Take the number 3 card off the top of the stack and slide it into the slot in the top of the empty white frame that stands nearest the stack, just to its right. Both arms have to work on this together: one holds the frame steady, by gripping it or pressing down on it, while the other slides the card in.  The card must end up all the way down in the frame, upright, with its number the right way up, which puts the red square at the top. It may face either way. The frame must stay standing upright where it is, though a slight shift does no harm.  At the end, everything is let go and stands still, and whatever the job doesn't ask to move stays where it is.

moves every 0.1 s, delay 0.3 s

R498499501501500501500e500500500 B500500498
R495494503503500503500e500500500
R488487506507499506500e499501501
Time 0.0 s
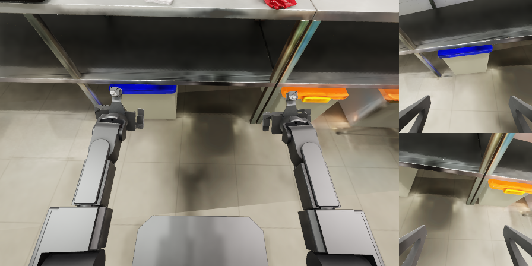C560 R576633345511554583598482499099e581609227 L437631347491552585599516501099e431609229

R480478509512498509500e497501502
R474468511515498512500e496501502
R469462511518498514500e494502503
R467455511520499517500e493502504
R468450508521500519500e493502505
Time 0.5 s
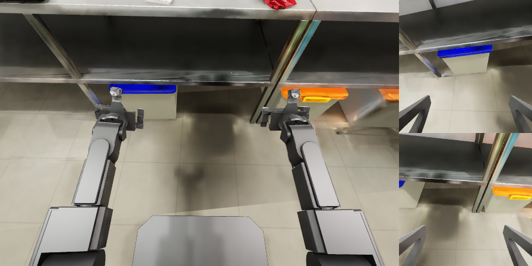C560 R569623348503539592600498498099e580609228 L437631347491552585599516501099e431609229

R470444506523501521500e492502506
R472442502523502523500e492502506
R476442499523504525500e491502507
R479444495522505526500e491502507
R483449491519505526500e490502507
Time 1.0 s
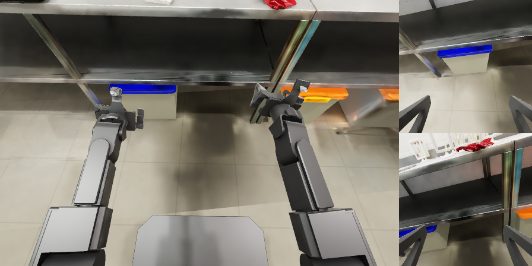C560 R557600351501501600593537499099e577609229 L437631347491552585599516501099e431609229

R487455487517506527500e490502507
R491462485515508528500e490501507
R490470483512508527500e489501508
R489476482508508527500e489501508
R488483481505508526500e489501508
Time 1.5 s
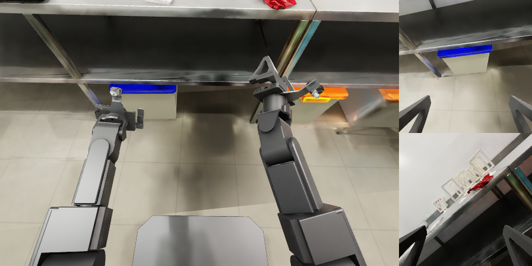C560 R554581345524477594563577503099e572610232 L437631347491552585599516501099e431609229

R486486480503507524500e489501508
R484492480500506522500e489501507
R483495479498506520500e489501507
R480497480496504517500e490500507
R478497480496502515500e490500507
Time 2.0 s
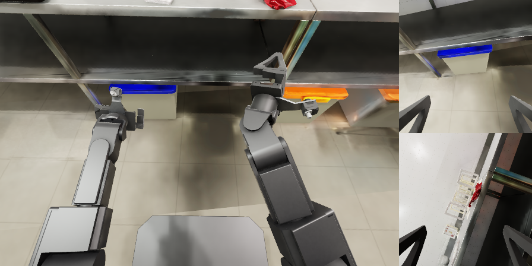C560 R550579335548492587524597496099e568611234 L437631347491552585599516501099e431609229

R479497479495502513500e491500506
R480498480494501510500e492500506
R480496482495499509500e492500506
R482495484496499507500e493500505
R485494486497499505500e494500504
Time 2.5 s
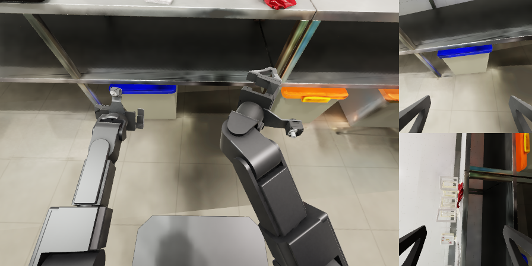C560 R542583325553514583501599483099e564611236 L437631347491552585599516501099e431609229

R487495489498498504500e495500504
R491495492499498503500e497500503
R494495495e497500503
R496495498e497500503
R497496499
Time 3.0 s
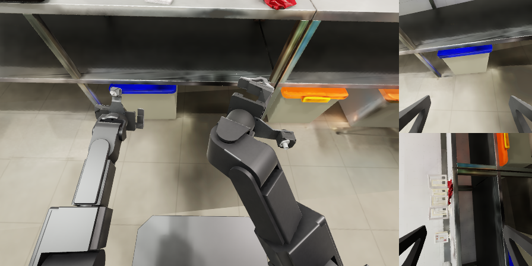C560 R535583318551525582494597475099e562611237 L437631347491552585599516501099e431609229

R498497500
R498497500
R498497500
R498497500
R498497500
R499498500
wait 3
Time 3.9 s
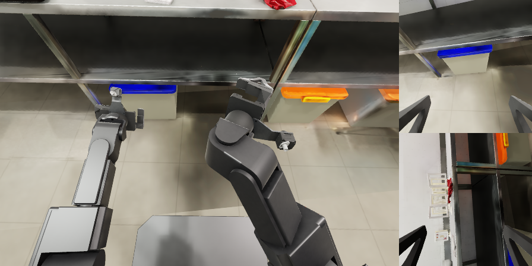C560 R534582318550524583493597476099e561611237 L437631347491552585599516501099e431609229

hold
R500500500499500500460 L512491500499505500500
R500500500499500500460 L524481500497509501500
R501499501500501501460e486503491 L529472501499511501500
R501500501500501500460e484503488 L528468504500512501500
R502504497498502502465 L527467505500512501500
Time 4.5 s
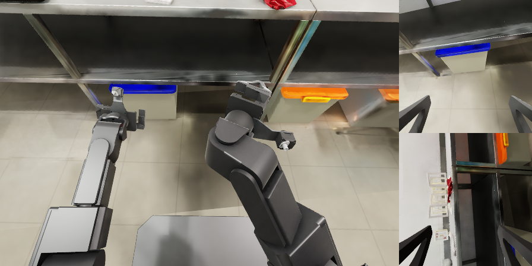C560 R534581318549524584494597476056e560611237 L443629346497556583598516493099e430609230

R502507497498500499481 L527465506500511501500
R503504499 L528466505500511501500
R503502500e492502491 L529467505500512500500
R502502500e490502490 L528468505500512501500
R499502499 L527468505500511501500
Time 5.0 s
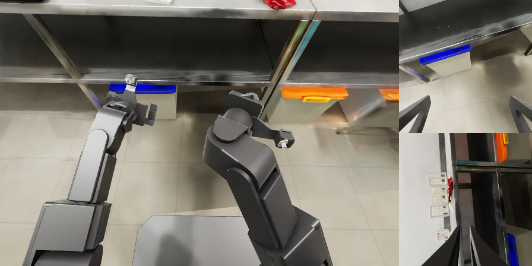C560 R533581318549525583492597476013e557611236 L456618346511560579595516474099e429607234

R498498500 L528469504499511501500
R500498501 L528469504500511501500
L529468504500511500500
L530469503499511500500
L531469504499512500500
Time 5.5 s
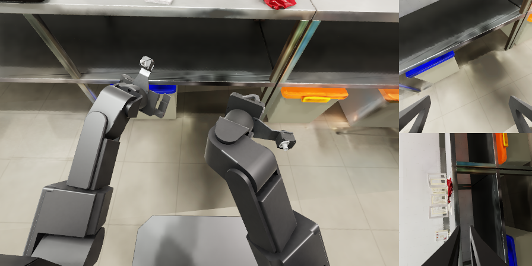C560 R534582318550525583493597475013e555611234 L470606346526564572588515455099e429605244

L533470503499512500500
L533470503500511500500
L534470502499512499500
L534470502499512499500e502484534
L532470504499511500500e500480536
